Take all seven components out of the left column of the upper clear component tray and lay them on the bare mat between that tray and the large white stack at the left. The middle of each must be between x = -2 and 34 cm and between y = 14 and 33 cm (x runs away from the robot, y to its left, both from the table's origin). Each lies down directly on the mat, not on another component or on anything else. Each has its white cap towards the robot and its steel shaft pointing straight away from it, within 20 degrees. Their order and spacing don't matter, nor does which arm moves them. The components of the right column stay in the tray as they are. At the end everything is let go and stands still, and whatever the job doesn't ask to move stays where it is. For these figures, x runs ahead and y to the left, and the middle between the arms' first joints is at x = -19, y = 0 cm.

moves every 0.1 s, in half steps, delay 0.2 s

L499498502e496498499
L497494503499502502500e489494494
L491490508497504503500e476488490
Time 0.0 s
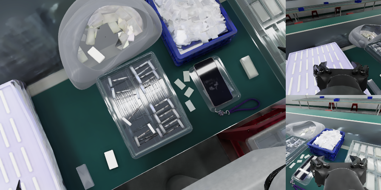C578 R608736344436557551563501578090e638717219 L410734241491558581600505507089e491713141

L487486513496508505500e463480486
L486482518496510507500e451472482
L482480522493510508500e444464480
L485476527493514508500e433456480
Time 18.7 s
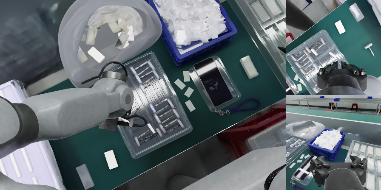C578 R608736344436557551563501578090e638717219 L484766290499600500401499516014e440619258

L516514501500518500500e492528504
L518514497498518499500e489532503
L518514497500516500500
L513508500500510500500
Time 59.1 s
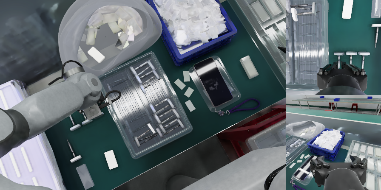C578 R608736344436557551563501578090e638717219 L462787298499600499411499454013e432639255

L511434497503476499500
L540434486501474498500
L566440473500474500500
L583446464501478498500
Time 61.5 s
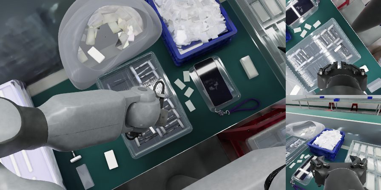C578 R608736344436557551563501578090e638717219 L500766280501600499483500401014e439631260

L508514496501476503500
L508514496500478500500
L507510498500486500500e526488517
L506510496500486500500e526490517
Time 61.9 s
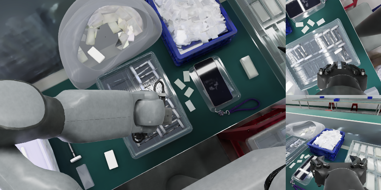C578 R608736344436557551563501578090e638717219 L503768279500600500500500400014e446627266

L506508500502482501500
L507508498500484500500
L510508495498482499500e519496513
L509506499500480500500e527490515
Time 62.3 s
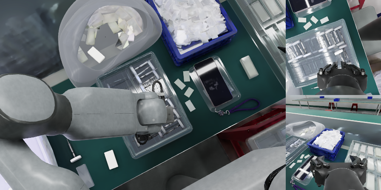C578 R608736344436557551563501578090e638717219 L504771278500600500512500401014e450627269

L503504503502486501500
L504506501500484500500
L507506498500478500500e514500509
L507504498500482500500e522490511
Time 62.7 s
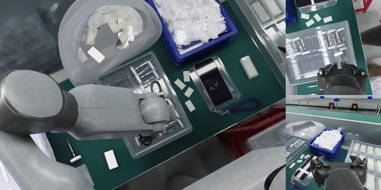C578 R608736344436557551563501578090e638717219 L505772277500600500525500403014e452627270

L502504501500484500500
L504506501500476500500
L508508501501474498500
L509508499501476498500e507504504
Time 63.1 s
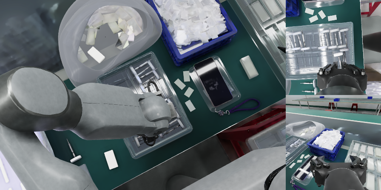C578 R608736344436557551563501578090e638717219 L506773276499600499539500408014e454627272

L506504500500486500500e517492507
L499504502501492503500
L501506504502486501500
L504508499501488498500
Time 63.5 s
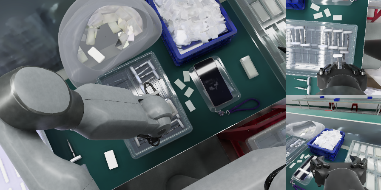C578 R608736344436557551563501578090e638717219 L507775276499600499551500414014e454629272

L504508501501492498500
L504506501
L501502503
hold
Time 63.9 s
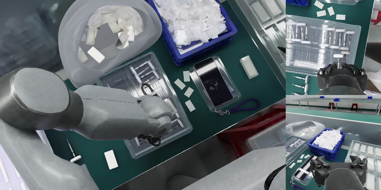C578 R608736344436557551563501578090e638717219 L508776276499600500557500418014e453631272

hold
L501504503
L501508503
L499506502
L499506502500502500500
L499508502
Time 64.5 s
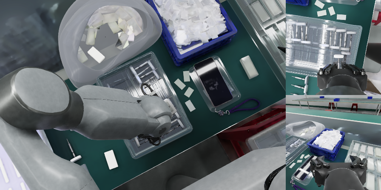C578 R608736344436557551563501578090e638717219 L508777276500600500557500418014e453632272

L500506500
L502506501
L502508501
L501506498
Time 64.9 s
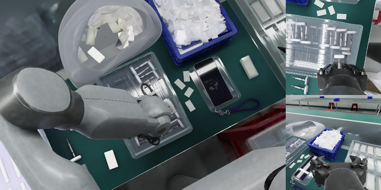C578 R608736344436557551563501578090e638717219 L507778277499600500557500418014e454633273

L500506500
L502508501
L502506501
L502508501
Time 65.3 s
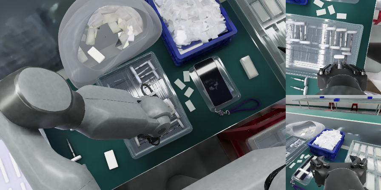C578 R608736344436557551563501578090e638717219 L507780276500600500557500418014e454634273

L499510502
L500506500
L500504500
L502506501
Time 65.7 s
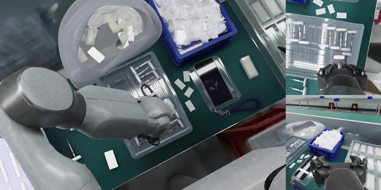C578 R608736344436557551563501578090e638717219 L507781276500600500557500418014e454635274

L502508501
L502508501
L500500500
hold
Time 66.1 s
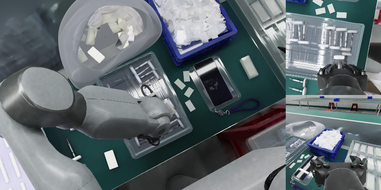C578 R608736344436557551563501578090e638717219 L507782276500600500557500418014e454635274

L500498500
hold
hold
L500496500500500500486
L500496500500500500486
L500498500500500500494
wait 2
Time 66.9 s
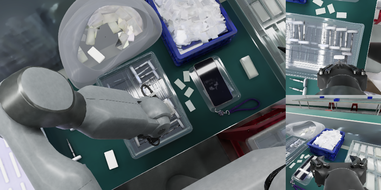C578 R608736344436557551563501578090e638717219 L507781276499600500556500417004e454635273

hold
L500482500
L500466500500504500497
L486452498500518500497
L471446493500530500497
L451452488499534502496
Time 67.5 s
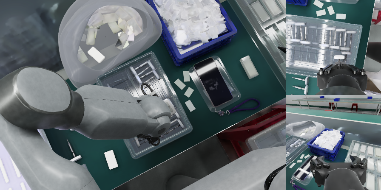C578 R608736344436557551563501578090e638717219 L507777276500600500554500416004e453630272

L442460483499534502496
L439464482500532500496e500428468
L441462481500532500496e503430465
L444468484499532502496
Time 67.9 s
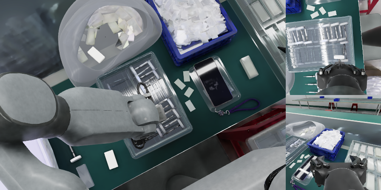C578 R608736344436557551563501578090e638717219 L498767274500600500531500405004e452617266

L456474486499532502496
L464484488499526502496
L468490489499522502496e480490477
L470494490500522500496e470498476
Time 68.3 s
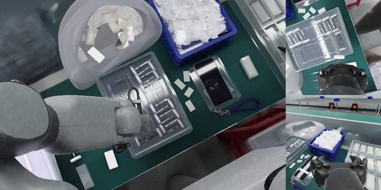C578 R608736344436557551563501578090e638717219 L488761271500600500508500400004e452606260

L481498494500512500496
L483506493500512500496
L479512493500518500496
L472516489497520501496e478516491
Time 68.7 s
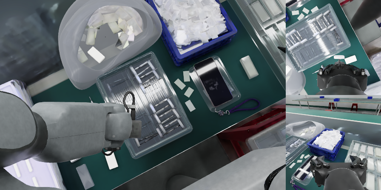C578 R608736344436557551563501578090e638717219 L483760270500600500495500400004e449605257

L481512494499514502496e469520486
L484514497500512500496
L482516496500518500496
L473520491499520502496
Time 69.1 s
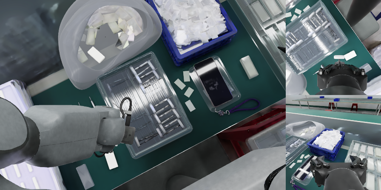C578 R608736344436557551563501578090e638717219 L479763269500600500482500402004e446607256

L483514494498514499496e474520489
L483514494498514499496e467522485
L480518498500516500496
L478520491500520500496
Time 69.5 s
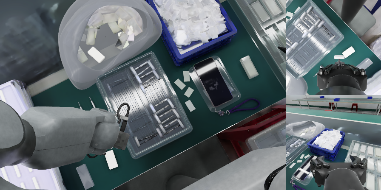C578 R608736344436557551563501578090e638717219 L475765268500600500469500405004e444609255

L481514494499514502496e485514495
L481514494499514502496e480518491
L482518496500518500496
L477520493498518499496
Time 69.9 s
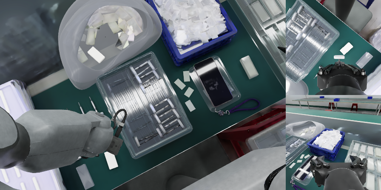C578 R608736344436557551563501578090e638717219 L471768267499600500458500409004e441611254

L481516494500512500496
L480516496500514500496e485514493
L479518493500520500496e485516493
L475520492499518502496
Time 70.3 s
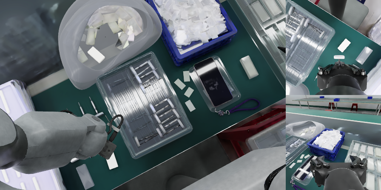C578 R608736344436557551563501578090e638717219 L468771266500600500447500415004e440613254

L483514493499512502496
L483514494500518500496
L478518495498526499496e492512499
L477516493497520501496e489514496
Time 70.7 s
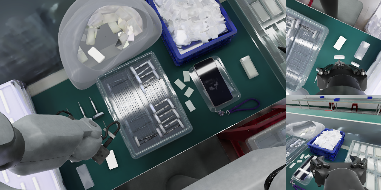C578 R608736344436557551563501578090e638717219 L464774265500600501437500423004e439615254

L481516494500522500496
L483516494500530500496
L479516493499528502496
L481514494499524502496e494512500
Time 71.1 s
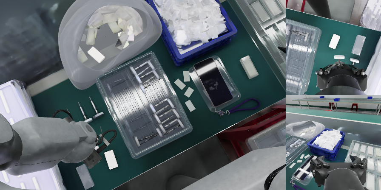C578 R608736344436557551563501578090e638717219 L461777264500600501423500436004e438616254

L485512493498516499496e486512491
L490512497498512499496
L488514498500514500496
L491512495500512500496
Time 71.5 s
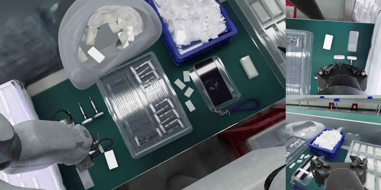C578 R608736344436557551563501578090e638717219 L458780263500600500414500449004e438618255

L491512495e487514494
L496514499e484518491
L498512499
L498510499
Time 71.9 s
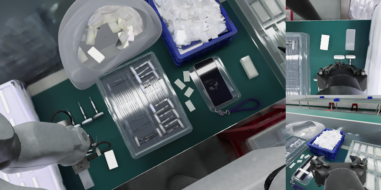C578 R608736344436557551563501578090e638717219 L456782263500600500411500454004e437620255

L497510501
L497510501
L499510502
L499510502
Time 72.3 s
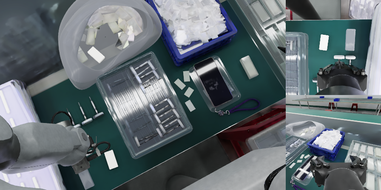C578 R608736344436557551563501578090e638717219 L456784263500600500411500454004e436622255

L499512502e491514495
L499512502e489516494
L500512500
L499510502
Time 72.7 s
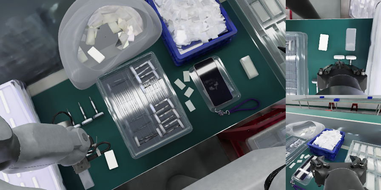C578 R608736344436557551563501578090e638717219 L456785263500600500411500454004e435624255

L499510502
L499512502
L499508502
L499504502
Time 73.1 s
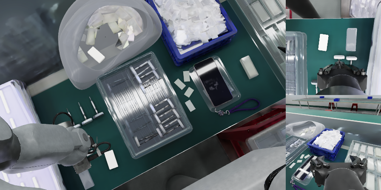C578 R608736344436557551563501578090e638717219 L456787263500600500411500454004e434626255

hold
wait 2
L499500502500502500514
L499500502500502500510
L500484500500508500508
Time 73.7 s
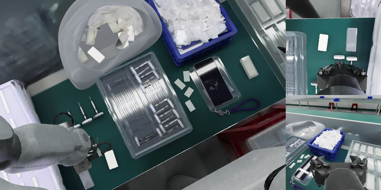C578 R608736344436557551563501578090e638717219 L456788263500600500411500454005e435626255

L498466499500514500500
L516452501500522500500
L533448502500526500500
L561446505500528500500
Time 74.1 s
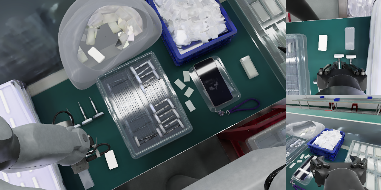C578 R608736344436557551563501578090e638717219 L456784263500600500408500461014e436622255

L577446508500528500500e522464503
L589446510498530499500e516468497
L591444511498528499500
L582448512501528498500
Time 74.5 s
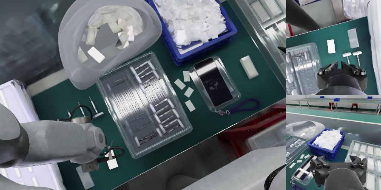C578 R608736344436557551563501578090e638717219 L468773265499600500402499480014e442613256

L572454506501528498500e506482494
L553464505500530500500e489496488
L549472505501528498500
L534480505500528500500
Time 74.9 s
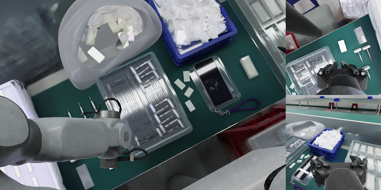C578 R608736344436557551563501578090e638717219 L483763267499600500400499501014e446609257

L527486502500528500500e489508494
L525498502500526500500e475526494
L530508499499524497500
L521508499498516499500
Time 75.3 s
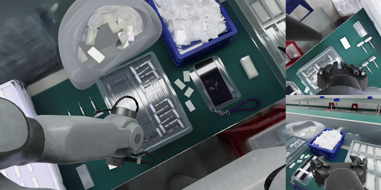C578 R608736344436557551563501578090e638717219 L490760269499600501402499521014e445609256

L514514502500516500500e485534506
L514522502500522500500e477546505
L515520499498516499500
L512516502500518500500
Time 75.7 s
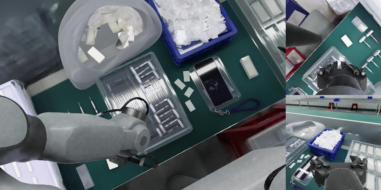C578 R608736344436557551563501578090e638717219 L494762269500600501407499536014e444614258

L512518502500524500500e490534505
L511520497498526499500e482540503
L513518500500524500500
L508512501500516500500
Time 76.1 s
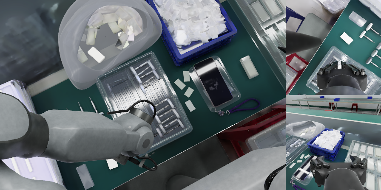C578 R608736344436557551563501578090e638717219 L497766269500600500414500550014e442620260

L507512498498516499500e490526499
L504514499500520500500e486528498
L508512501500514500500
L506508500500516500500
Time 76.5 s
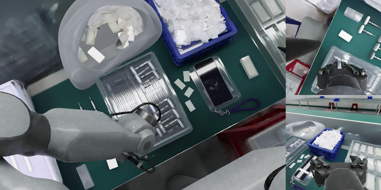C578 R608736344436557551563501578090e638717219 L499769270500600500422500562014e441625261

L506508502500522500500
L501510496497516501500
L503510499499516502500e503510505
L503508499499522502500e503510505
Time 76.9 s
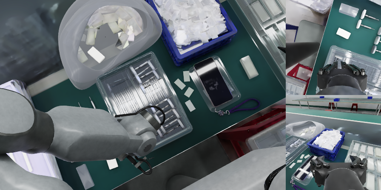C578 R608736344436557551563501578090e638717219 L500771270501600501431500572014e442627263

L505506497498518499500
L502506501500518500500
L500508500500524500500
L501510498499526502500
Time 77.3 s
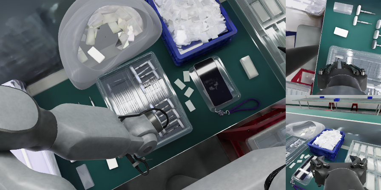C578 R608736344436557551563501578090e638717219 L501772270500600501441500581014e443628264

L497510501499524502500
L498510499499520502500
L496508501499518502500
L498504499500510500500
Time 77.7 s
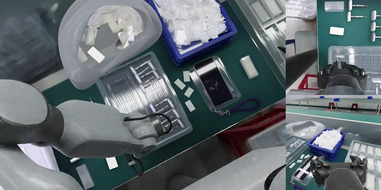C578 R608736344436557551563501578090e638717219 L503774270501600500457500590014e446628266

L495506503502504501500e492510498
L495508503500504500500e492514498
L499506497
hold
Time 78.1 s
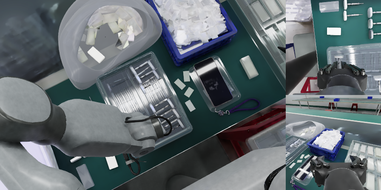C578 R608736344436557551563501578090e638717219 L502776270501600500463500593014e447628267

hold
hold
L498504499
L498508499501502503500
L497510501
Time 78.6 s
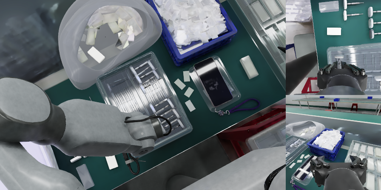C578 R608736344436557551563501578090e638717219 L502776270501600500464500593014e447629267

L499510497
L496510499
L498512499
L500508500e491512495
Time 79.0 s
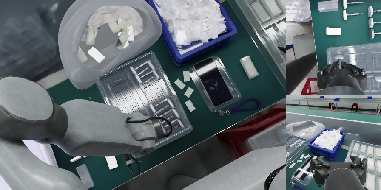C578 R608736344436557551563501578090e638717219 L502778270500600500465499594014e447631268

L500506500e489512494
L500508500
L499506502
L499506502
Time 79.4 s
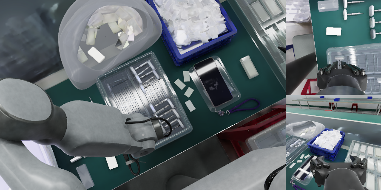C578 R608736344436557551563501578090e638717219 L502779270500600500465500594014e446633268

L497508501
L498506499
L500506500
L500508500
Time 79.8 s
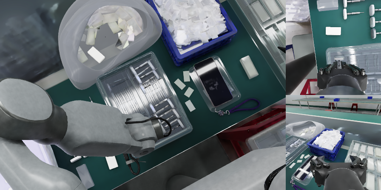C578 R608736344436557551563501578090e638717219 L502781270500600500465499594014e446634268

L500508500
L500506500
L500504500500502500486
L500500500500500500486
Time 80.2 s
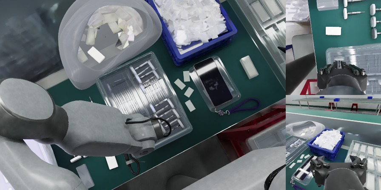C578 R608736344436557551563501578090e638717219 L502782270500600500465500594014e446635268

L500500500500500500494
hold
hold
L500482500
